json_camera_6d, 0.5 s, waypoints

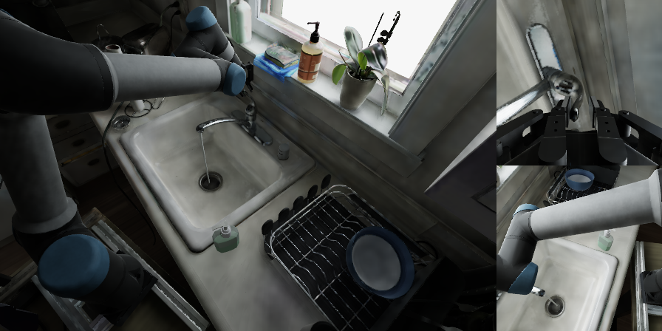R -10 -275 872, 42 40 81, 83 -54 -17, 23. Camera 744, 0 -60 -80
{"arm": {"position": [-0.010, -0.275, 0.872], "rotation": [-0.368, -0.744, 0.557, 0.828, -0.535, -0.167], "gripper": 0.023}}

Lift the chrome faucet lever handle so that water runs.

{"arm": {"position": [-0.006, -0.278, 0.870], "rotation": [-0.369, -0.746, 0.554, 0.829, -0.534, -0.167], "gripper": 0.023}}
